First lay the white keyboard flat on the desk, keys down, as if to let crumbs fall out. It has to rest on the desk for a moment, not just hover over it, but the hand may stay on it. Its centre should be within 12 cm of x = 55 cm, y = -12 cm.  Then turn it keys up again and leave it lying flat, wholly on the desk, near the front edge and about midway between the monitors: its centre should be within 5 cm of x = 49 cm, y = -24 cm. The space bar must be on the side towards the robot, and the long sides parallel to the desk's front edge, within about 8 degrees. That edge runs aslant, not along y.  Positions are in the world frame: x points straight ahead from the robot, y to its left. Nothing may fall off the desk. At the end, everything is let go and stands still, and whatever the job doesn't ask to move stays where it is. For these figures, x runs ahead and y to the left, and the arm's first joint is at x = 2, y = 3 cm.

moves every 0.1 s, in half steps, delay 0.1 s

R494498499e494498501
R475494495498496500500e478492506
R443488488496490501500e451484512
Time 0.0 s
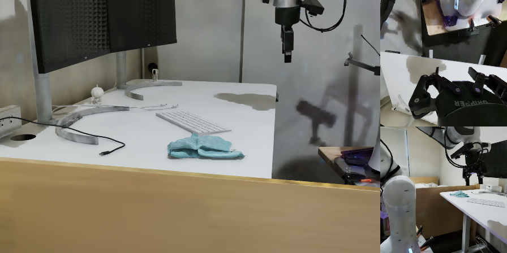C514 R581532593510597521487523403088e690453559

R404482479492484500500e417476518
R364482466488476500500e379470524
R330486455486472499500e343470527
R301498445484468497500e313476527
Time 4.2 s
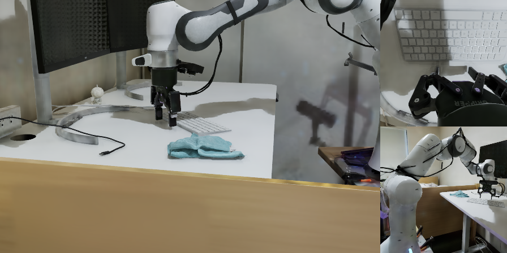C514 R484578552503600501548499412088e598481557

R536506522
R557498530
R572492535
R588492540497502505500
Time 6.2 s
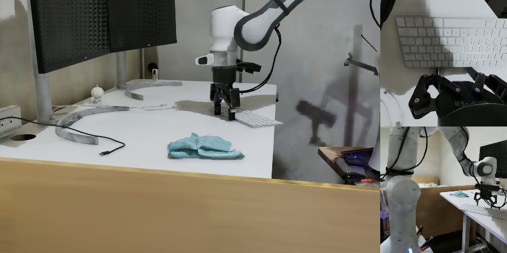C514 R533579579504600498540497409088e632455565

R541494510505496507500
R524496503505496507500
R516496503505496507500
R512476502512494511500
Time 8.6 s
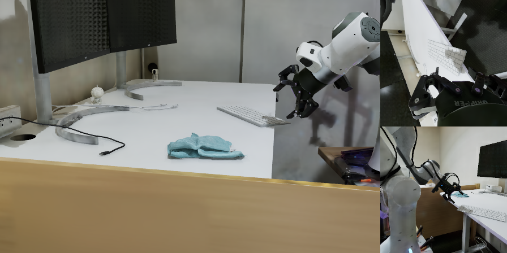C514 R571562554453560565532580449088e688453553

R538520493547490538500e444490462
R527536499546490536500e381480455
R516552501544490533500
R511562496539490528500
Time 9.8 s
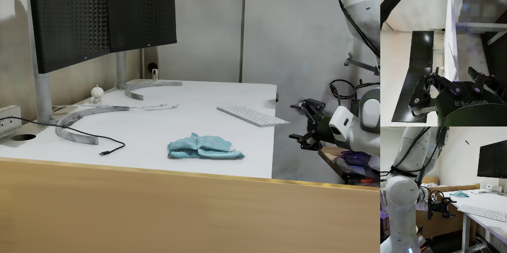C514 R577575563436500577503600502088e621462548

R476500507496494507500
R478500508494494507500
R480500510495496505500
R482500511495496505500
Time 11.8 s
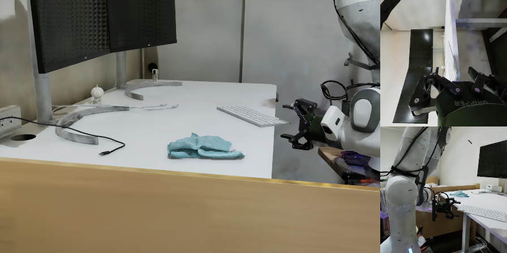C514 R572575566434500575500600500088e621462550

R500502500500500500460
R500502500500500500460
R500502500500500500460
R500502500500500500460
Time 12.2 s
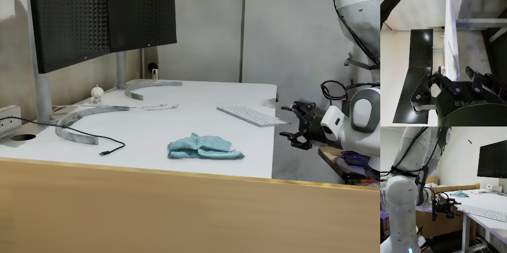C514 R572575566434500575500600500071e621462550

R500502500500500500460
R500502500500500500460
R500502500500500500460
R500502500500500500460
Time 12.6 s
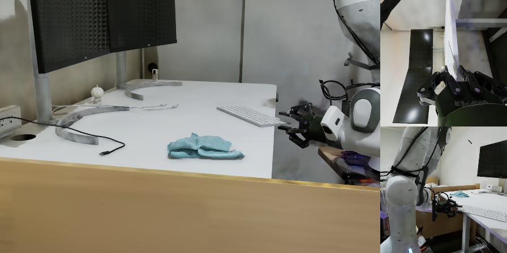C514 R572575566434500575500600500030e621462550

R500502500500500500470
R500502500500500500479
R500502500500500500488
R500502500500500500493
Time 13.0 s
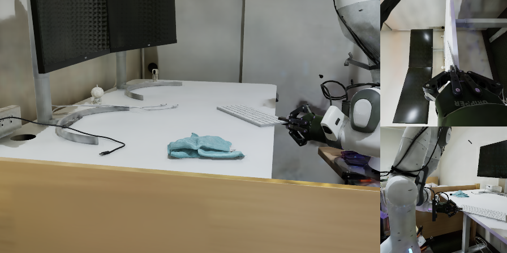C514 R572575566434500575500600500006e621462550

R500502500500500500493
R500502500500500500493
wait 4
R496482499498500498493
R490462498
R482428496495500493493
R476396495496500489493
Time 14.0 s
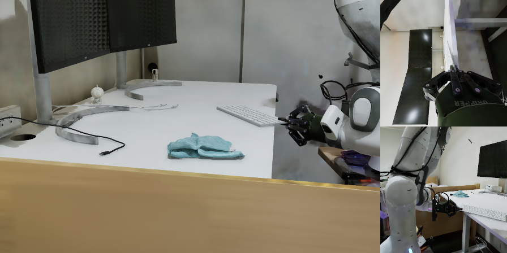C514 R571575566434504575502600497006e628459550

R472366496493500484493
R473348494489498482493
R469338494482498478493e888500479
R471350494485498493493
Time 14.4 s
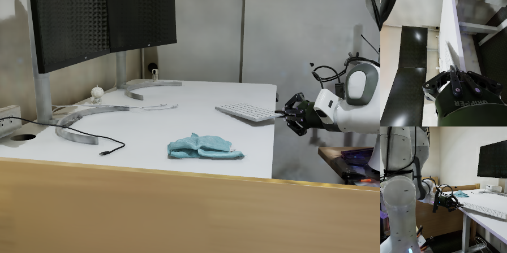C514 R569567565438519576520598492007e657451548

R467346489477498491493
R477364485475496483493
R482378486473498472493
R481382484470498467493
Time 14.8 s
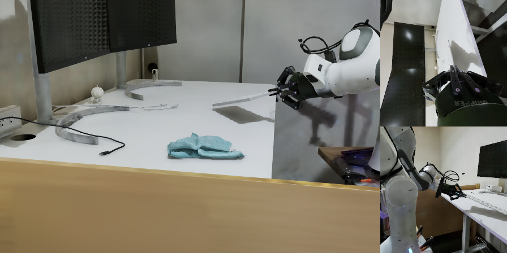C514 R563550565442533574529594481006e687453550

R478382479469496463493
R473386474467496461493
R471388474467496461493
R469392471468496459493
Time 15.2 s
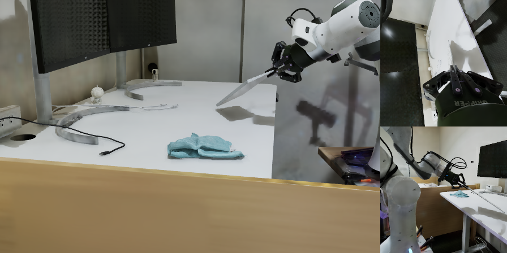C514 R560536565451555568545583466006e696455557

R471392474470496457493
R473394472468496455493
R469396469468498455493
R468400469467498452493
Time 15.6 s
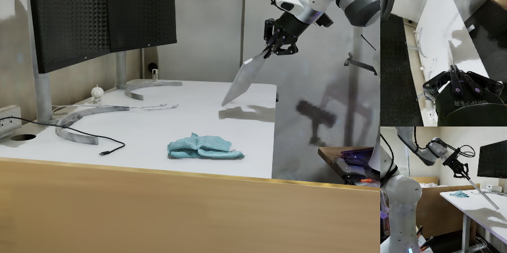C514 R557522564464573558560566455006e692454561

R464400466467498452493
R462404466466496454493
R460406463468496457493
R468430465481466453493
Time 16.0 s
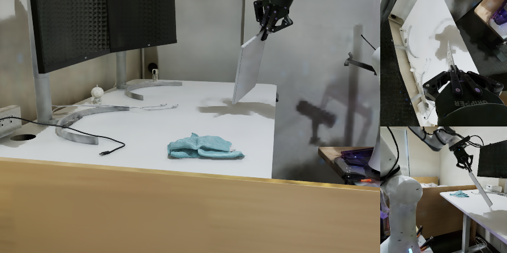C514 R553510564482586547571545446006e682451563

R476452467493438452493
R486472469503404445493
R496480469508382440493
R504480472511368437493
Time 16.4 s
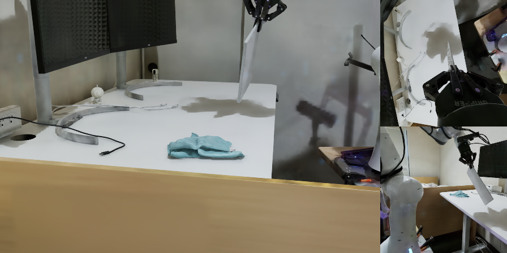C514 R550507563488589543595523478006e674449564

R505476476511360435493
R504474482513358435493
R501472486515356436493
R500472488514368442493
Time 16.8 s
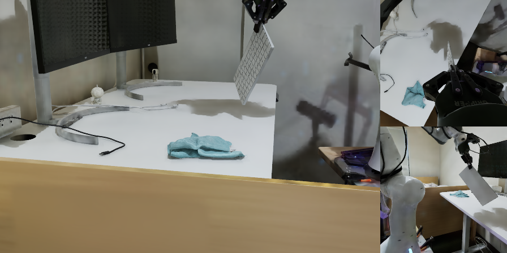C514 R550507561489590542589490545006e673449566

R500472488513380447493
R506492489520412463493
R514512493527436477493
R522534492537450489493
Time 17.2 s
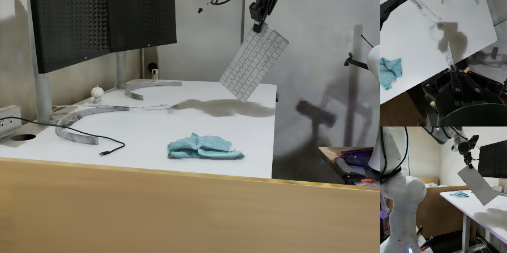C514 R550508562488588545554467578006e672449568

R528550491540454494493
R528556491541456498493
R530556492541456500493
R532554494540456502493
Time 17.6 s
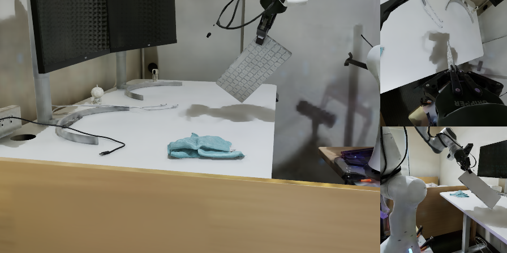C514 R553518562483577562537447576006e674449568

R531552496540456502493
R531552496540458504493
R532552494540460504493
R530552494540460506493
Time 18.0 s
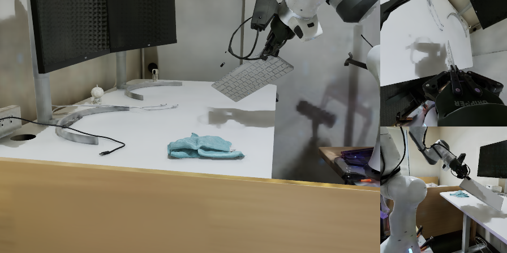C514 R557529564471561574521429567006e676449567

R530552494542460506493
R528550493542460506493
R528550493542460504493
R526552491540462504493
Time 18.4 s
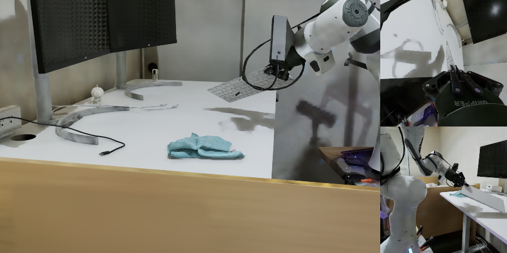C514 R561539565457543579510415552006e677449566

R524554491542462504493
R522556490542462502493
R520556490542462502493
R520556490544464503493
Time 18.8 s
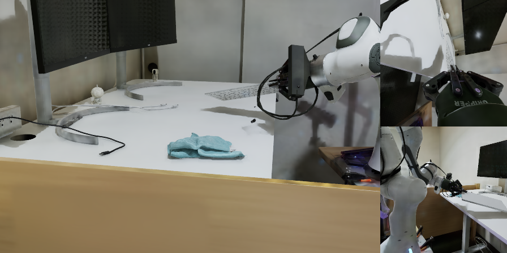C514 R565550565442527577501406533006e673449562

R520554492546464505493
R520558492542470506493
R518562491533476507493
R516560491527482506493
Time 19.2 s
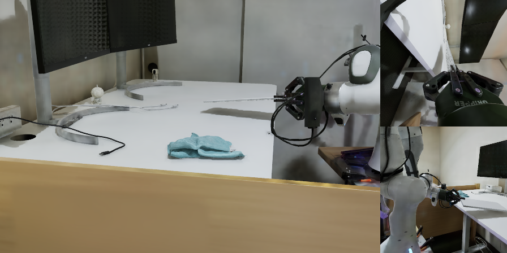C514 R569561566430513571496401514006e662449555

R510550490521486506493
R506540489515488507493
R502530488513492507493
R499524485509494506493
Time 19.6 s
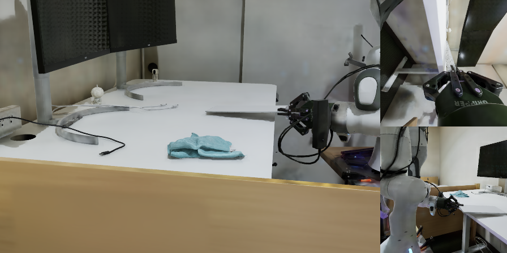C514 R572570567426506567496400505006e648451548

R497520485505494505493
R497518485505496505493
R497508485503496505493
R495506485
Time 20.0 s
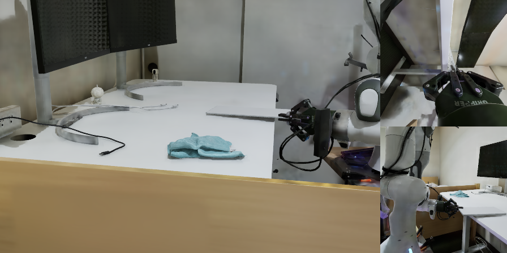C514 R572574567425504566496400502006e640454544

R495506485
R493508484
R495512485
R495510485
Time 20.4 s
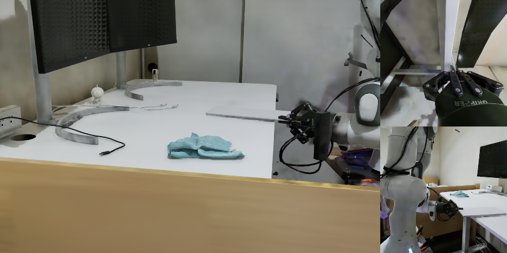C514 R572575567425503566497400501006e637456542

R495506485
R495502485
R495500485
R495500485
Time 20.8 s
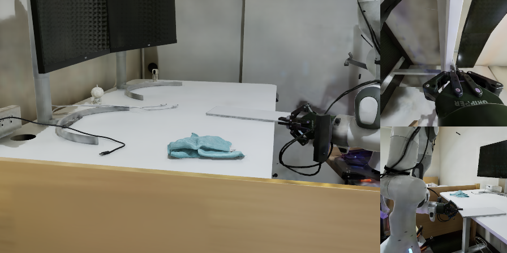C514 R572576567425503566497400501006e635457542

R495500485
R495500485
R497500487
R499500494
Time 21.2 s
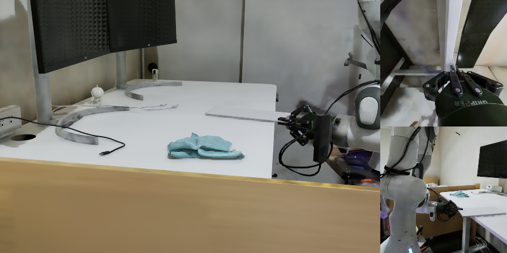C514 R572576565424503565498400501006e635457541

hold
hold
hold
R502502502
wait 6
R494480509498504500493
R487460514494506499493
R475418523488510500493
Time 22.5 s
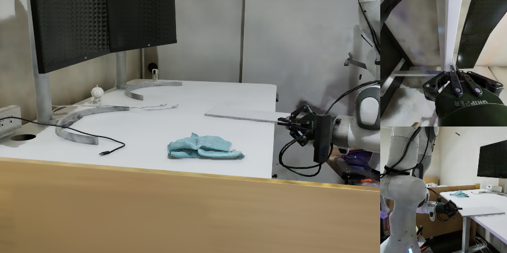C514 R571576565424503565498400502006e638456543

R463378533482514498493
R457358542474522499493
R459346549467526500493
R470354549465530501493
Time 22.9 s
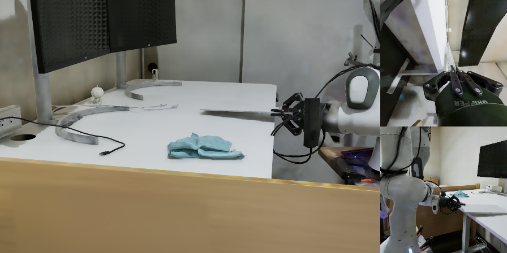C514 R564565567431513571499401516006e653451552

R477370544463530501493
R478384540463530501493
R476394538462530498493
R474400538462530498493
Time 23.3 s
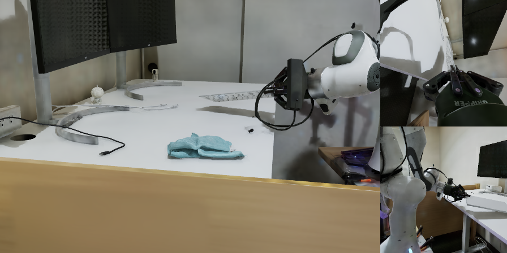C514 R560551572443528577505407537006e672449562

R470402537462530498493
R470402535462528498493
R469404534462528498493
R469404532462526496493
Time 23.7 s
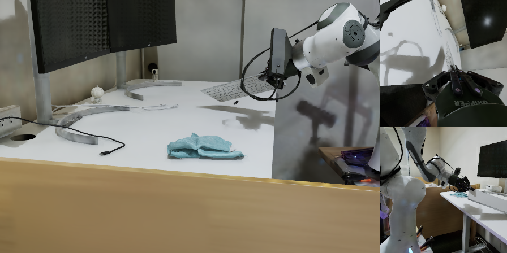C514 R556540575456545578513418555006e679450567

R469404532460526496493
R467404532460526498493
R467404532460526498493
R467404532462526498493
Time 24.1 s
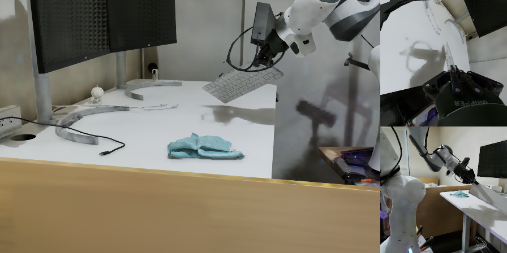C514 R551530579468562571523432570006e680450569

R469406532462526498493
R471406533462528496493
R469408532462528494493
R467408532462528494493
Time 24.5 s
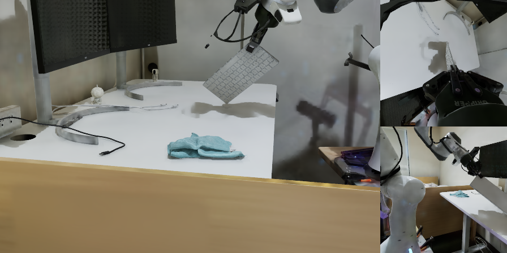C514 R547519582477577560536450579006e678450570

R465408532460528494493
R467412530462526494493
R468414528464524495493
R477434522472542509493
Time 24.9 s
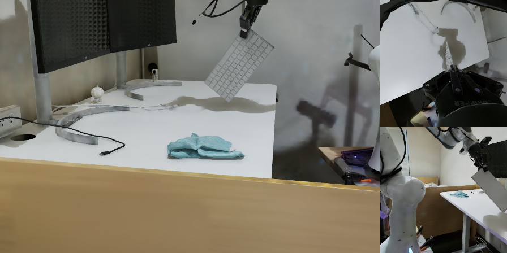C514 R542510585485588545549466581006e672449569

R487452516479562522493
R496468509482592539493
R503476505482614549493
R507476504483628556493
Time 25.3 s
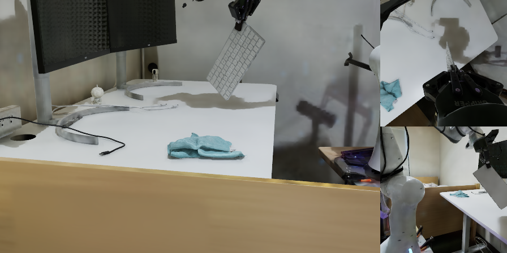C514 R540507586488591541581485556006e668449568

R507474504482634560493
R505474505483636562493
R505474505483636562493
R503474507484624558493
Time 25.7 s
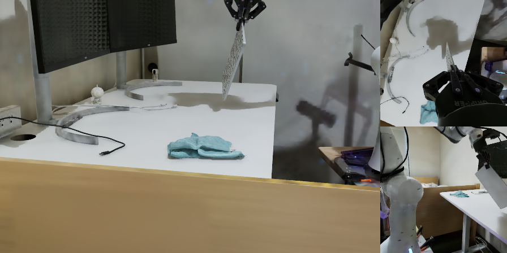C514 R541507586489591541598516490006e668448566

R501474506485612552493
R502492513499580545493
R503510517510554539493
R505532524523536535493
